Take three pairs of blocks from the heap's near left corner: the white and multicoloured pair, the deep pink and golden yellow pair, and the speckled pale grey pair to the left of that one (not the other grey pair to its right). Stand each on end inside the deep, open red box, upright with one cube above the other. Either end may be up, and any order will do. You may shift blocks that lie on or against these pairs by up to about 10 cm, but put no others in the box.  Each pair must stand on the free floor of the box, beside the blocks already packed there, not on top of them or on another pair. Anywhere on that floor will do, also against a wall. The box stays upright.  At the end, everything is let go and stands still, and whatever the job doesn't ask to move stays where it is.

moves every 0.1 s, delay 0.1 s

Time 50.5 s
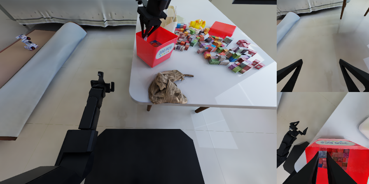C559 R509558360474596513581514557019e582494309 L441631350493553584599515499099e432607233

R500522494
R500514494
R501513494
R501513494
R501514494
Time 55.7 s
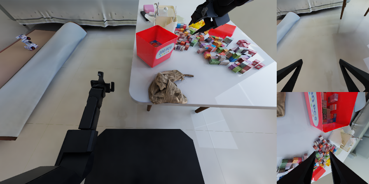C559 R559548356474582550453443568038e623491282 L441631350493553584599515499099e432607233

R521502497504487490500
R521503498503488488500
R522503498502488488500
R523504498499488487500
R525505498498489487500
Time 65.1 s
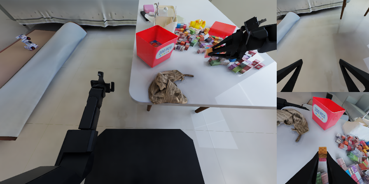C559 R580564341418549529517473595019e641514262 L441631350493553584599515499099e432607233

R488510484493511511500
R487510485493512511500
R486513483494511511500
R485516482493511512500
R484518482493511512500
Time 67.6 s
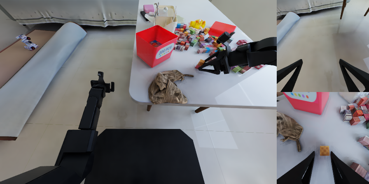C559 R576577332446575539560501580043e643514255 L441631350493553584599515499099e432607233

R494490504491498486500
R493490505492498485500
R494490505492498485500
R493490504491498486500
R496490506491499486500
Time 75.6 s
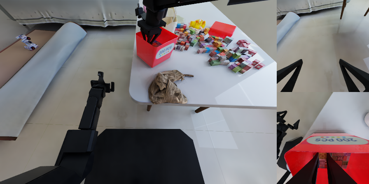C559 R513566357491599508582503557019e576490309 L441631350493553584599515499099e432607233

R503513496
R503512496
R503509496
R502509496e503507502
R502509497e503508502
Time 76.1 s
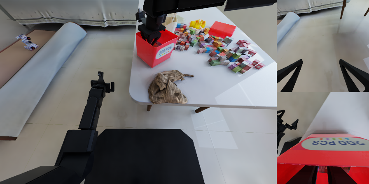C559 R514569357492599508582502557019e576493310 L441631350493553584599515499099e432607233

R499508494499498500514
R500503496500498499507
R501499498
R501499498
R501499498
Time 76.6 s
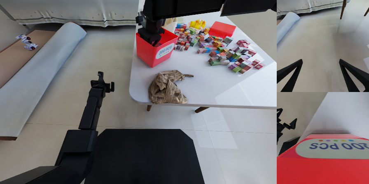C559 R514572357492599507582503557026e576495311 L441631350493553584599515499099e432607233

R501499498
R500499497
R501499498
hold
hold
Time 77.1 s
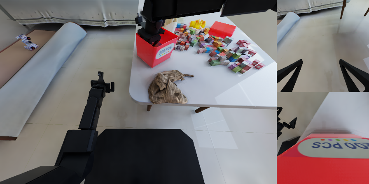C559 R513572356493599507581502559026e576495311 L441631350493553584599515499099e432607233

hold
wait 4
R500492501
R500485501
R503464502
R505447502
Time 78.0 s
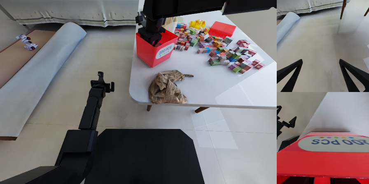C559 R515569355494600506581501559026e577492310 L441631350493553584599515499099e432607233

R505437503
R505439501
R508445493501500502534
R512447487500501502534
R508467489500500502521
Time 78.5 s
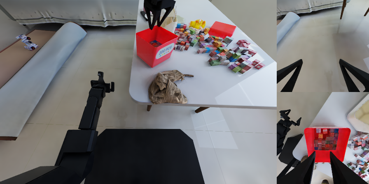C559 R519542354494600507581500559047e581479303 L441631350493553584599515499099e432607233

R500487496e502489493
R496502497e496496499
R498504497
R496500498
R496500498
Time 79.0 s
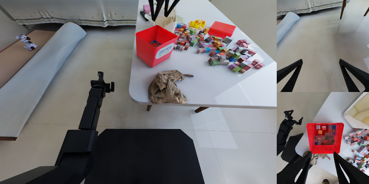C559 R522536353493599508581501558059e585474299 L441631350493553584599515499099e432607233

R496500498
R497500499
hold
hold
hold
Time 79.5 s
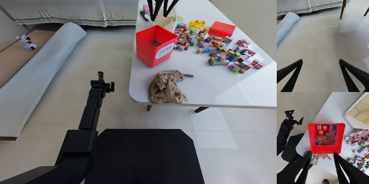C559 R521536352492599508581502559059e584474300 L441631350493553584599515499099e432607233

hold
hold
hold
hold
hold
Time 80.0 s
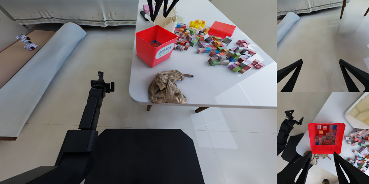C559 R521536352492599508581502559059e584474300 L441631350493553584599515499099e432607233

hold
hold
hold
hold
hold
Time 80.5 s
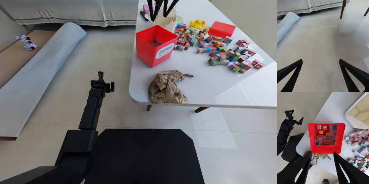C559 R521536352492599508581502559059e584474300 L441631350493553584599515499099e432607233

done
